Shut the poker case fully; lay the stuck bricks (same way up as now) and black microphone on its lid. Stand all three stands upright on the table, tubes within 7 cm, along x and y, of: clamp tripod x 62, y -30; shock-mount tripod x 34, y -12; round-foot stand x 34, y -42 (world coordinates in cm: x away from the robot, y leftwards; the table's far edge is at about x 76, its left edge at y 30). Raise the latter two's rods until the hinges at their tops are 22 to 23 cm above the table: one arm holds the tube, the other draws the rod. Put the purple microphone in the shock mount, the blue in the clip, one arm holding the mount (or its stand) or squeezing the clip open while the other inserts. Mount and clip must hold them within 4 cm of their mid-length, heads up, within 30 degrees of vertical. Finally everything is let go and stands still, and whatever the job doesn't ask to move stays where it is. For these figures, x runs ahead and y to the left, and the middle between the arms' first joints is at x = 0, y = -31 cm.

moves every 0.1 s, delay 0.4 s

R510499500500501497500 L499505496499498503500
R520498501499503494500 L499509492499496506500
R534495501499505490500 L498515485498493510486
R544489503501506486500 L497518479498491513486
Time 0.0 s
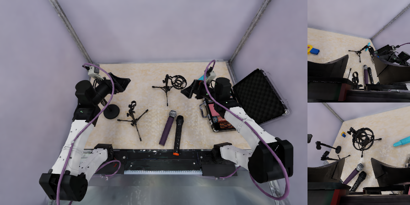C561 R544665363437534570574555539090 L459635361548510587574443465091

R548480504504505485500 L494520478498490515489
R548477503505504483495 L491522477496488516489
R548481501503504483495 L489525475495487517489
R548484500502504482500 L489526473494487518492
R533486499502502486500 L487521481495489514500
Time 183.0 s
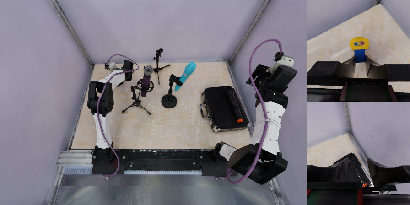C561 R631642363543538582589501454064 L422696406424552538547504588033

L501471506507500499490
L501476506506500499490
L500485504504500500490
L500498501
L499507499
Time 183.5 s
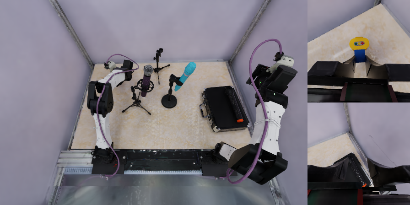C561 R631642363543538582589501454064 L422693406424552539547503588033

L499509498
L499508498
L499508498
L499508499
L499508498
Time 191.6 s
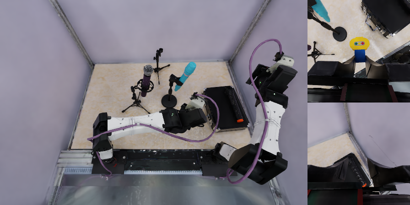C561 R631642363543538582589501454064 L542668321540569560580505441033

L551490500501519489490
L552490502501519489490
L554489502501520488490
L561488503502522487490
L552487501501519488490
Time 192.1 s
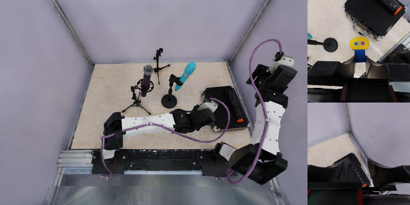C561 R631642363543538582589501454064 L559674322553567552567505426033

L551489501501519488490
L552487500501520488490
L559485502502522487490
L551484501502520488490
L549489500502520489490
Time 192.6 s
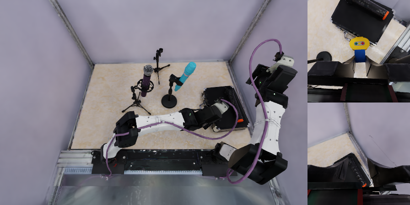C561 R631642363543538582589501454064 L573679324563564544554505416033

L548492499502520489490
L553492500502521488490
L542490498501518489490
L528496497500514491490
L517498494499511492490
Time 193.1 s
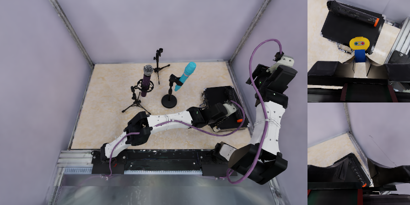C561 R631642363543538582589501454064 L586683326571561535541505409033

L516495494500509491490
L515498495499508491490
L512501495499507492490
L512501495499507492490
L511500495499506493490
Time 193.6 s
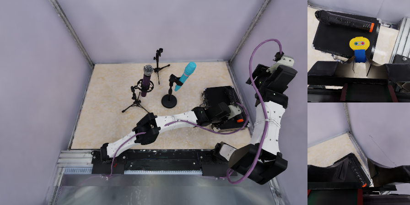C561 R631642363543538582589501454064 L595689327576558529532506405033

L511495495499506493490
L511494496498506493490
L510497495498506493490
L510500495498506494490
L509499495498506494490
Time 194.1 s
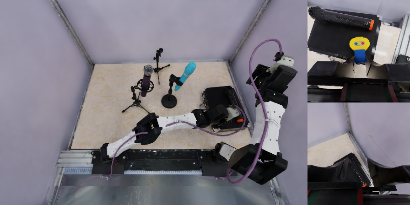C561 R631642363543538582589501454064 L595694327577557529531506405033

L508498495498506496490
L507498494498506496490
L506497494497506497490
L506497494497506497490
L506497494497506497490
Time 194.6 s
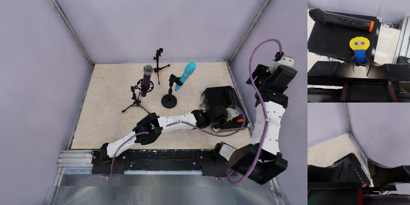C561 R631642363543538582589501454064 L596694327579555529531506405033

L506497494498506497490
L505497495498505497490
L504497495499503498490
L503496497
L502496499
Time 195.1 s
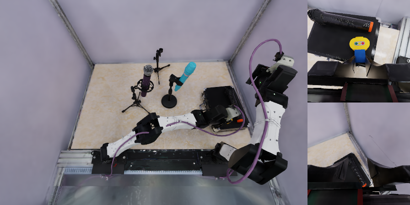C561 R631642363543538582589501454064 L597695327580554527529504404033

L501496500
L501496500
L501496501
L501496501
L501497502
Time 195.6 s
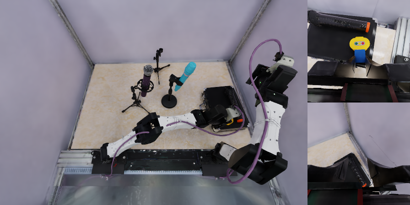C561 R631642363543538582589501454064 L598694326581553523526502403033

L501496501
L501496501
L501497501
L501497501
L501497501
L501497501
L500497501
L500497501
L501497501
L500498501500500499534
L500497500500500499534
L500498500500500499532
hold
L498501499
L498502499
L498502499
L498502499
L498502500
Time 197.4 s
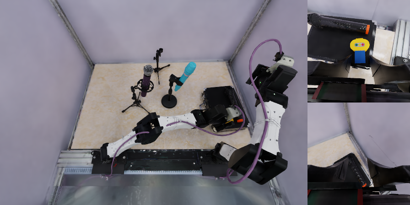C561 R631642363543538582589501454064 L598694326582552524526502404065

L498502499
L498501499
L497489498
L496477499
L491459497
L486443496
L471430492
L457423489501500497500
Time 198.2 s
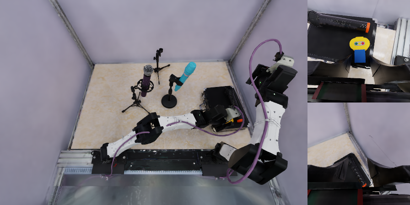C561 R631642363543538582589501454064 L597695326581554523526502403065

L463440490
L475457493
L488478496
L488501497
L488503497
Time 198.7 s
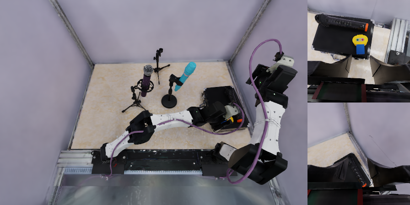C561 R631642363543538582589501454064 L587679323581554523526502404065

L489492497
L490483497
L491477497
L494477498501500497500
L496480499501500497500
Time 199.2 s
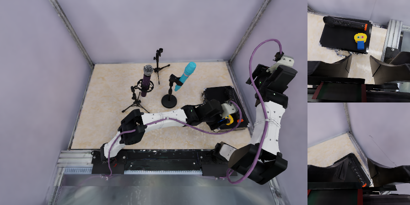C561 R631642363543538582589501454064 L583678322580555523526502403065

L497486499
L497489500
L498488500
L498486500
L499486499
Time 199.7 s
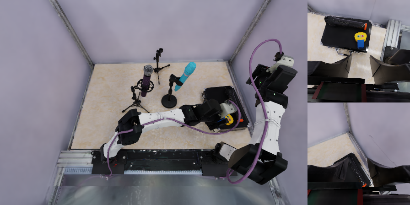C561 R631642363543538582589501454064 L581675322581554523526502404065

L499488499
L499494500
hold
L500504500
L500505500
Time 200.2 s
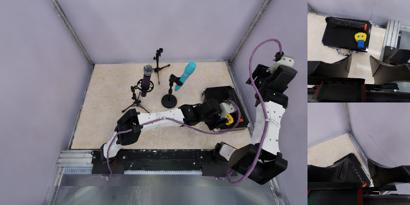C561 R631642363543538582589501454064 L581671322582552524526503404065

L500505500
L500505501
L500505500
L500505500
L500505500
L500505500
L500505500
L500504500
L500504500
L500504500
L500504500
L500504500
L500504500
L500504500
L500504501
L500504500
L500504500
L501503500
L500503500
L500503500
L501502500
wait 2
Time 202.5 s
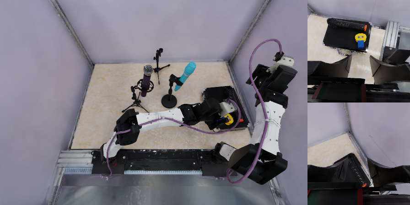C561 R631642363543538582589501454064 L581671322582553524526503404065

done
